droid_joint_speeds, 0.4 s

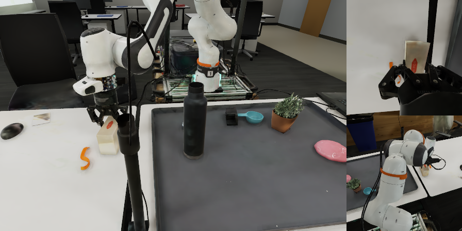R joints -36 35 -10 -100 10 135 -45, 472 -473 58, 1 0 -100, 12 99 0, 59. Camera 1132 -304 507, -85 8 -52, 9 100 0

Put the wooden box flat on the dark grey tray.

[0.06, -0.16, -0.05, -0.10, -0.07, -0.05, 0.08, 0.78]
